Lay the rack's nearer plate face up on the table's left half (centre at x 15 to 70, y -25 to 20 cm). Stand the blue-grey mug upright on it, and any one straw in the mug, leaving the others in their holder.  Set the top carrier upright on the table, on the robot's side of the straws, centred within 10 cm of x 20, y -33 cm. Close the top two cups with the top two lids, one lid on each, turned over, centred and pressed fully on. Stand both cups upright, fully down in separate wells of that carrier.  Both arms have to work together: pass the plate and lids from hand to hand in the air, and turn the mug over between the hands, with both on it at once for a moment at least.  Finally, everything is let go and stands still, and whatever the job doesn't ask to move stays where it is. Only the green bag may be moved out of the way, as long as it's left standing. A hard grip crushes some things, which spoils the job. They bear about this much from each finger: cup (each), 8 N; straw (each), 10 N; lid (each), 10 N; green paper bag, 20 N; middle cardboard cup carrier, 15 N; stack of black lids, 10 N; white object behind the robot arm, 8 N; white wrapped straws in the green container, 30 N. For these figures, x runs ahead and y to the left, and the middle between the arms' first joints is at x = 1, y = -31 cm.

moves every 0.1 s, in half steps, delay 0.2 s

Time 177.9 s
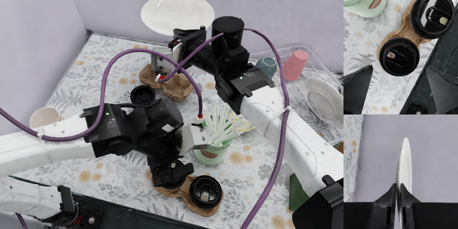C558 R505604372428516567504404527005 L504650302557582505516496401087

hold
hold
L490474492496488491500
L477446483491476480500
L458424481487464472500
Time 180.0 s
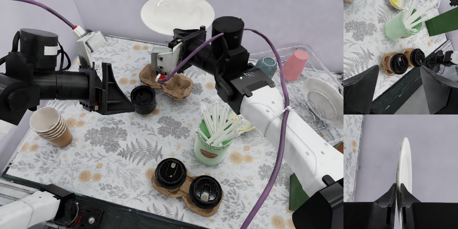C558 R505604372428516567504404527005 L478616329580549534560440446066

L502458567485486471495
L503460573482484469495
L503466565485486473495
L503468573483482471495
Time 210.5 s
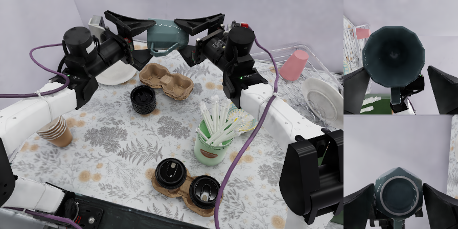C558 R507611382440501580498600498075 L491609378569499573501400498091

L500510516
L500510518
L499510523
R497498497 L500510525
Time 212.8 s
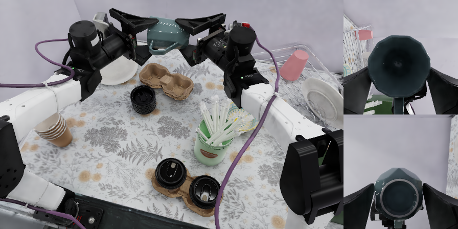C558 R508611383440501580499600498075 L492610383569501572502400500083

hold
R502496501
R503496503
R505496505
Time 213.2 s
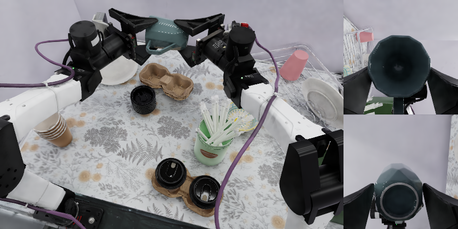C558 R507611382439501579499600498075 L492610384568502574503400500083

R505496505 L501498498
R505496505 L501498498
R505496505 L501498498
R505496505
R505496505
R505496505500504500518
R505496505500504500518
R505496505500504500517 L501498498
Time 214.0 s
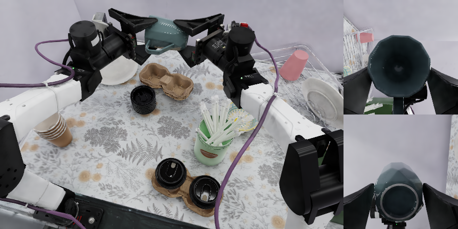C558 R507611382439501579499600498075 L492610384568502574503400500082

R510506506 L507494488500506498490
R513506509501506498500 L513494485500508498490
R513506509501506498500 L515494484500508498490
R512506507501506498500 L513494485500508498490
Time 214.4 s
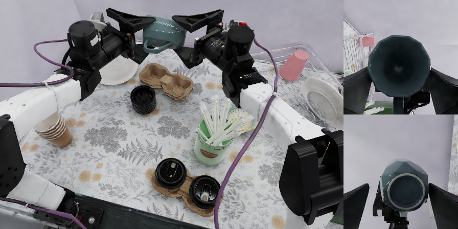C558 R506610381438500578498600498092 L490611385565502576504400500082

R512506507 L513494485500508498490
R508506506 L513494485500508498490
R507506504 L511494487500508498490
R505506505 L508496490500506498490
R511506502 L508496490
R514506499 L506496490
R518508498 L506496490
R520508497 L506496492
R526508496 L504496493
R532508495 L503496495
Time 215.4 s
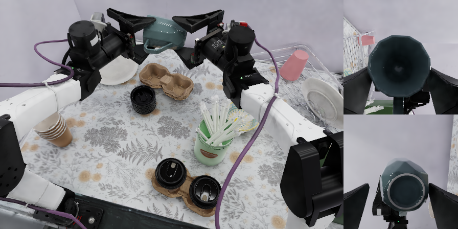C558 R506610380438501578499600498092 L490611385566502575503400500082

R539508491 L489504507502500508490
R543508490 L476512520502498516490
R547510491 L454528540501494531490
R547508491 L435542557502492545490
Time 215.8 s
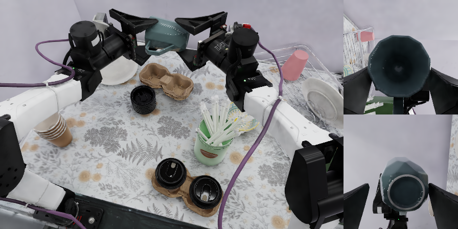C558 R509610378439501579499600498092 L492611383570503572504400500082

R535510494 L439544556502490541490
R530520489 L438564560499492546490
R526544488489494498500 L443564555499496548490
R517570494481494496500 L457538543503500538490
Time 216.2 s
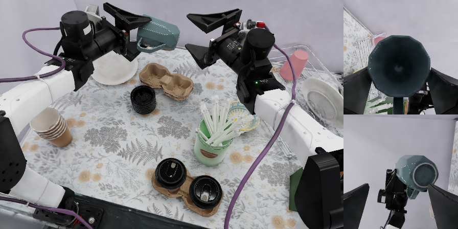C558 R516602376441493581497600507092 L483616389565515575521402501082

R522578497479494497500 L450530547505500540490
R525576492479494497500 L442532549506500544490
R519572493479494497500 L454524542506500535490
R528564489481494496500 L446532548505500540490
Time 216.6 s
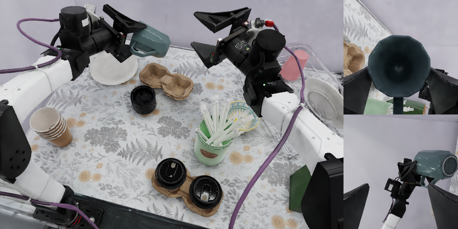C558 R519603374441493581497600507092 L478623395561529574540408503082

R534558486483494498500 L440542549505500546490
R526566488481494498500 L449530545505500538490
R532566488481494498500 L438534552506496542490
R532566486481494498500 L431540554505496546490
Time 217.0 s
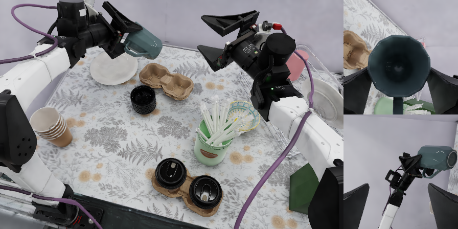C558 R525602371442493581498600507092 L472628401556539573556417501082

R524570490479492497500 L443528546505496538490
R533564490479494499500 L434530553506496544490
R534560488479492499500 L426536553503496549490
R543564483477494499500 L420538562505496554490
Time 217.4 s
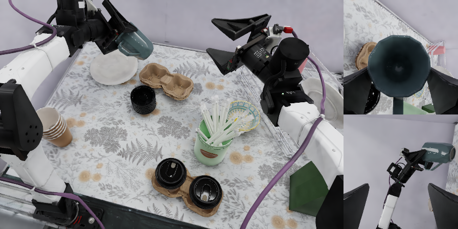C558 R530601368442492581498600508092 L465633406548548573569428502082

R549562482477494499500 L411544568504496559490
R549560482477492499500 L406552564502494561490
R547560483477492499500 L407554559501496564490
R546564485475492500500 L410554554501496566490
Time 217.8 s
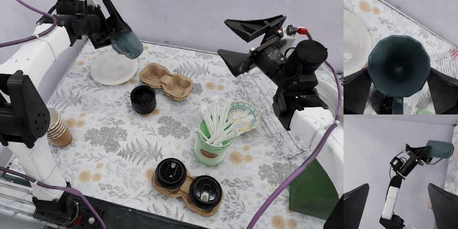C558 R538599365442492581499600509092 L457638415536557574584446501082

R546570487473492500500 L414552551501496566490
R546570487471492501500 L418556546501494566490
R548572486469490501500 L426560542501494566490
R544574487470490503500 L441566530501496557490
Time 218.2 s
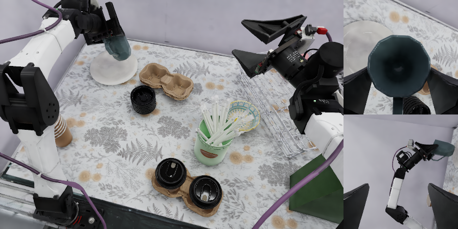C558 R546597361442490581500599512092 L447647422519565574596471501082

R537578491470490503500 L454562523503496547490
R527580494468492504500 L472552519504498536490
R518580498468492505500 L481544517506498527490
R518578500468492505500 L486540518507498519490
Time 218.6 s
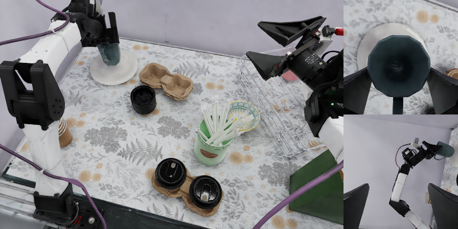C558 R553596358442491581501599512092 L441656424504569572600492502082

R519576502470492505500 L486538518508498515490
R519576504470494505500 L485536516505498513490
R517576504469494507500 L485534516505498511490
R515576505469494507500 L487530515505498511490
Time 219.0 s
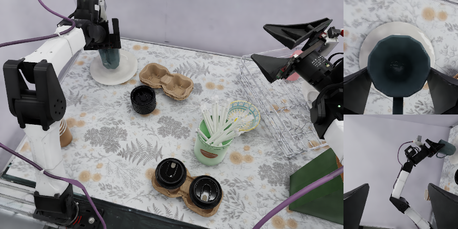C558 R556596357441491580502599512092 L441661424502568573600496502082

R515574505469494507500 L487530513504498509490
R515576505469494507500 L486534511504498509490
R514576507469496507500 L488530511504498509490
R510576508469496507500 L488524511504498509490
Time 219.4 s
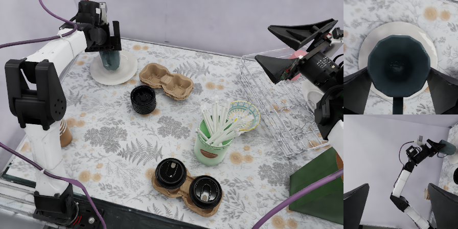C558 R558596355440492580502599512092 L441663425501568573600496502082

R507576511469496507500 L486518511504498509490
R505576511469494507500 L487514513504498509490
R505578513469496507500 L488514511502498510490
R505578513469496507500 L489514507502498508490
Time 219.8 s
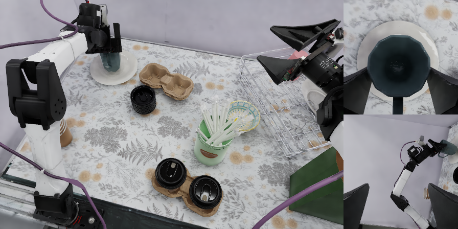C558 R558596355440492580502599512092 L441664425501567574600497501082

R505572513471496507500 L491512504499498506490
R505558513477498506500 L494510499
R503542514483498506500 L495510497
R502528510489500505500 L499510494
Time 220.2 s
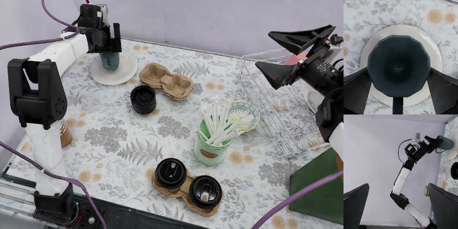C558 R559602355440498580500600503092 L439665426499566575600500502082

R501510504 L499510494
L499510494
R500492500 L499510494
R500492500 L499508496
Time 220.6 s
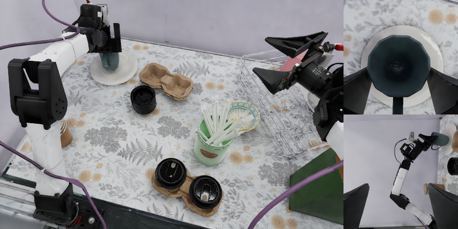C558 R559606356439501580498600497092 L439665427498566576600500502082

R500492500 L499508496
R500492500 L499508496
R500492500 L499508496
R500492500 L499508496
R500492500 L499508496
R500492500 L499508496
R500494500 L499508496
R500494500 L499508496
R500494498 L499508496
R500496498 L499508494
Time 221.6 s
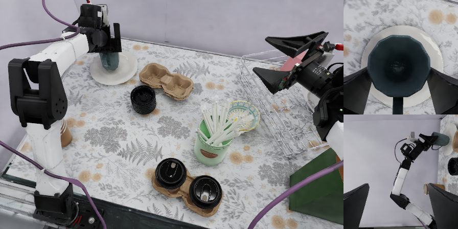C558 R559606356439501580498600498092 L439665427498566575600500502082

L499508494
L499508496498500500514
L499508496498500500511
L499506496498500500510
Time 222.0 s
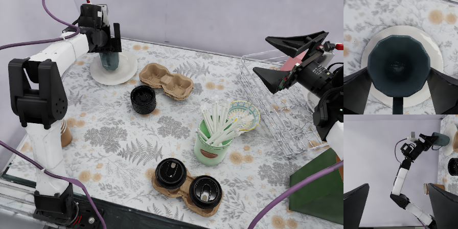C558 R559606356439501580498600498092 L439665427498566575600500502082

hold
L502488500
L502486501
L502486501
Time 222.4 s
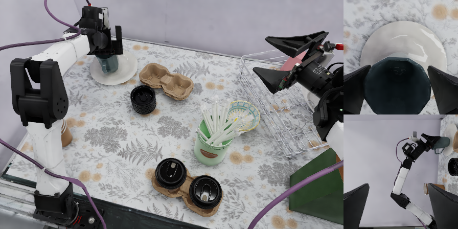C558 R559606356439501580498600498092 L439668426497568573600501503091

L502484501
L503482503
L503480505506500499500
L503480505506500499500
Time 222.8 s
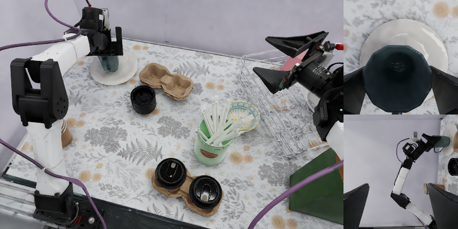C558 R559606356439501580498600498092 L439669425497569573600502503091

L503472497506500499500
L503466487
L503452468
L505438453
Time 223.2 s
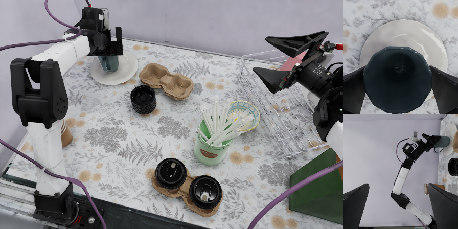C558 R559606356439501580498600498092 L439668425497568573600501503091

L507418443
L507406437
L519402426503510497500
L531408413503520497500
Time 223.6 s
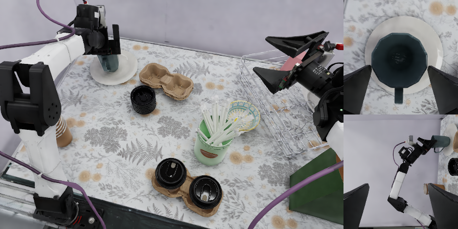C558 R559605356439500580498600498092 L439657418498565576600501502091

L545446405501526496500
L560476408499530496500
L570502413499532496500
L574514423501530496460
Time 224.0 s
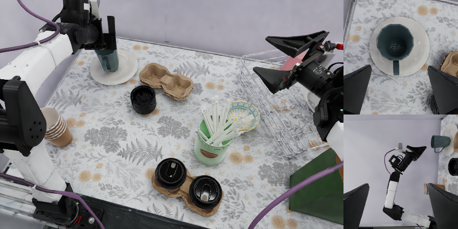C558 R559605356439500580498600498092 L443643405505561579600500494091

L572512429505528495460
L568504432509528494460
L550494459509520496482
L550492459511520495487
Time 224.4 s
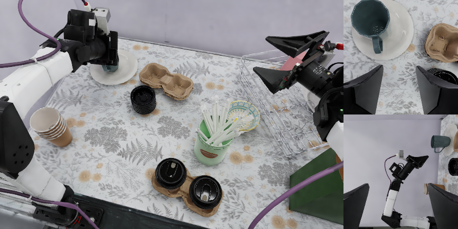C558 R559605356439500580498600498092 L452646392516562577598499481049

L553496454511518495500
L561508436507522494500
L550502451505518495500
L549494455509516494500
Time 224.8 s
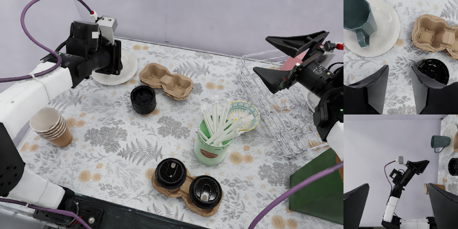C558 R559605356439500580498600498092 L459646383523558578596499472036

L548498452509516494500
L558508433505520495500
L544502452503514495500
L543496455505514495500
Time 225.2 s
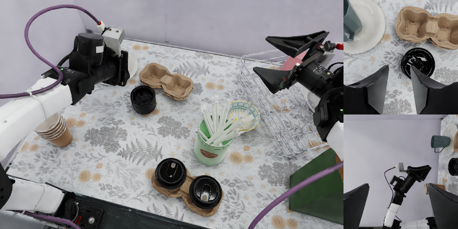C558 R559605356439500580498600498092 L466646374532555577593498463036

L544500452505512495500
L554510432503516495500
L543506449503512495500
L540498453505510495500
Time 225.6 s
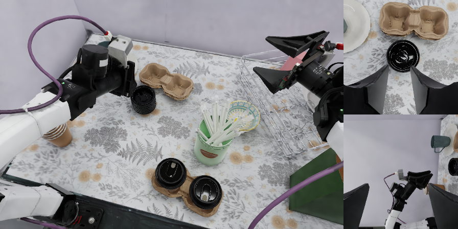C558 R559605356439500580498600498092 L473645364540552575589498454036

L538500454503508495500
L551506437503510495500
L538504452501506496500
L536502454501504496500
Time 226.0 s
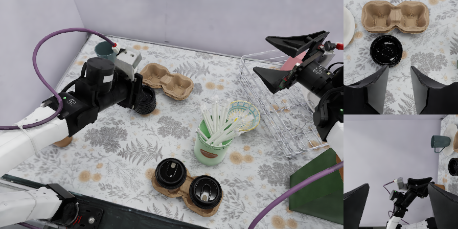C558 R559605356439500580498600498092 L480645355548549573584499446036

L537500456501504496500
L548504441501508496500
L538506454499506496500
L537500458501504496500
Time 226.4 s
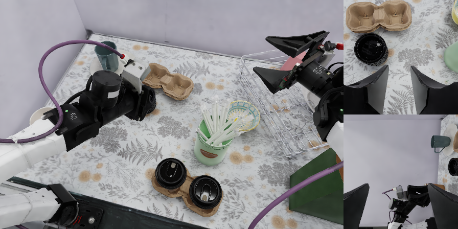C558 R559605356439500580498600498092 L487644346554546571579500439036

L541500457501504496500
L554502442501508496500
L543504455499506496500
L540500462501502496500
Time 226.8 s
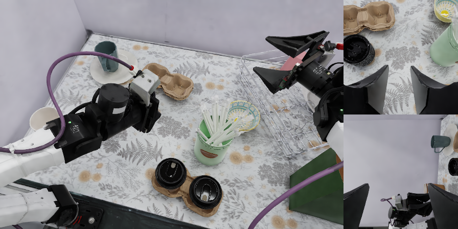C558 R559605356439500580498600498092 L494642336560544567574501433036

L543500465501502496500
L555498454503504495500
L548502462
L541504476500500498500
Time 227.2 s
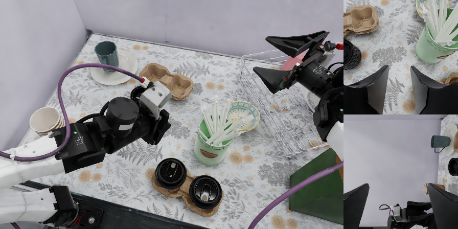C558 R559605356439500580498600498092 L501641328566541563569501428036

L536506487500498498500
L538504487500500498500
L540498486
L536496489499500496500
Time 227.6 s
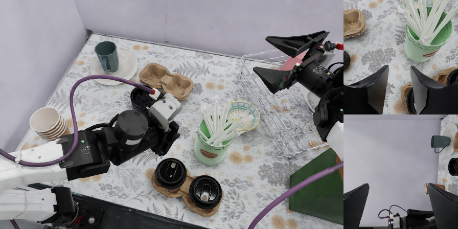C558 R559605356439500580498600498092 L506642323568540561566503425036

L533492492
L530486495499498494500
L530484497501498494500
L532484496501498494500
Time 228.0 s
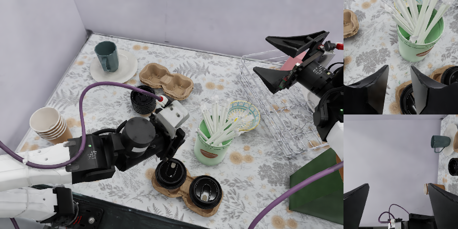C558 R559605356439500580498600498092 L509643320569540560564504423036

L532486496499498494500
L529486499499496494500
L523486503499496494500
L518486506499496494500
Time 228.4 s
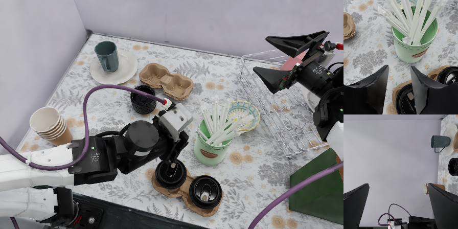C558 R559605356439500580498600498092 L511642319571539559563504422036

L518488506497496495500
L516490506497496495500
L515490505497496495500
L514492505497496497500
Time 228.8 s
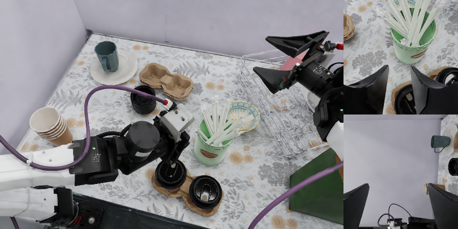C558 R559605356439500580498600498092 L512642319571539559563503422036

L509494504
L504496501
hold
hold
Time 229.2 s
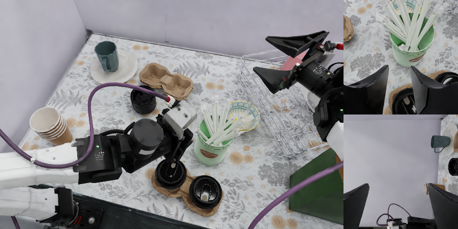C558 R559605356439500580498600498092 L514641319571538560564501423036

hold
L504504501
L508506506
L519508512
L529508520
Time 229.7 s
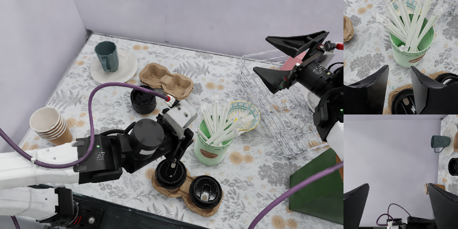C558 R559605356439500580498600498092 L514641319570538560565501424036

L534506523
L532502523
L526500523
L517494519
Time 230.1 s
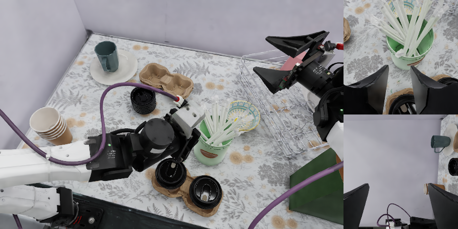C558 R559605356439500580498600498092 L519644321570540560565502424036

L514494517
L514496517
L515498519
L515502521
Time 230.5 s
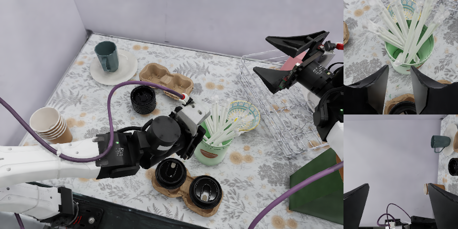C558 R559605356439500580498600498092 L521643323570539561565501424036

L515502519
L511498514
L507498511
L502496508
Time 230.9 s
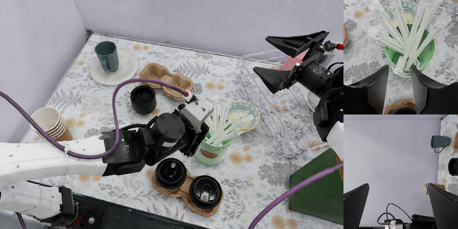C558 R559605356439500580498600498092 L523644325569539561566501425036

L500496508
L500498508
L500498508
L499498506
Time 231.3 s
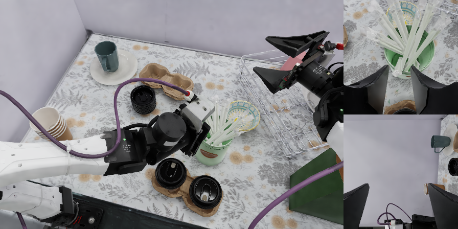C558 R559605356439500580498600498092 L524644325570539560565500424036

hold
hold
hold
hold
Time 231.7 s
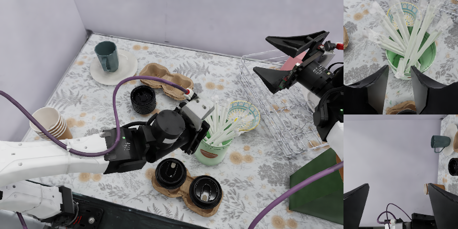C558 R559605356439500580498600498092 L524644326570538560564501423036

hold
L499500502502498500471
L499500502500498500471
L500500502500498500480
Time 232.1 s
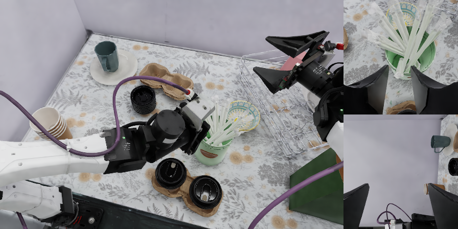C558 R559605356439500580498600498092 L524644326571538560564501423027

hold
hold
hold
hold
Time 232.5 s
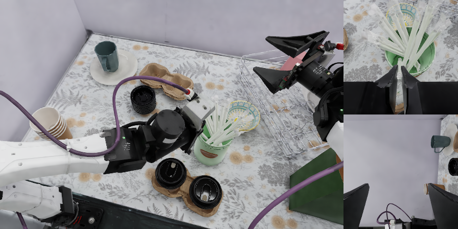C558 R559605356439500580498600498092 L524643326571538560564502423006

hold
hold
L498500500
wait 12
L497494497
L495486495
L489472490
L484458485
